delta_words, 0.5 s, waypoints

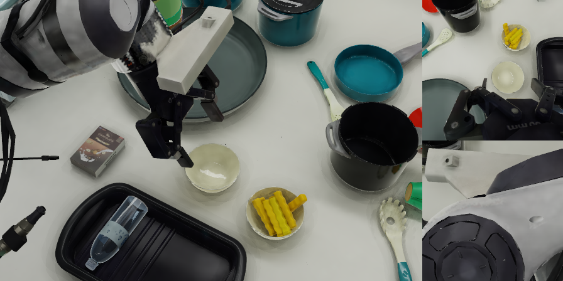R -10 754 541, 45 86 -24, -46 0 -89, 88. Camera 833, 0 81 59, 100 0 0

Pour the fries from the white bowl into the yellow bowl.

R left 10 up 26 away 1 tipaway 0
